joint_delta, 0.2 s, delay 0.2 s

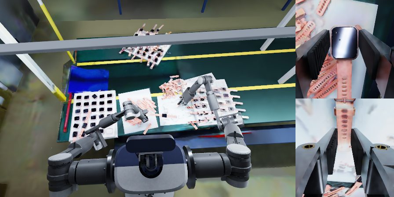R joints -51 68 71 -72 48 105 95, 535 -282 41, -6 30 -95, -98 -18 1, 17. L joints -119 -96 155 -107 -25 103 -7, 406 7 102, 11 -32 -94, -95 -32 0, 35. Camera -88 11 1314, 48 -2 -88, -5 -100 0

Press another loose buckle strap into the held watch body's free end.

R520546482402511580596483 L507490491503512512511465
